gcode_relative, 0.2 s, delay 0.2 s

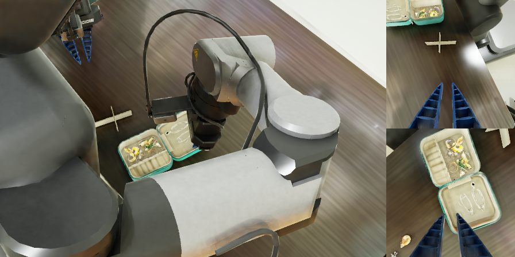R 303 -26 62, -21 8 -97, 51 86 -4, 19. L 224 269 104, -18 -47 -86, -94 34 0, 15. Camera 32 -357 955, 28 35 -89, 78 -62 0

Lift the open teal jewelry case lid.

T1 G91 G1 X5.1 Y-3.4 Z0.1 A1.0 B0.7 C5.4 S17.6
T2 G91 G1 X0.0 Y0.0 Z0.0 A0.0 B0.0 C0.0 S15.9
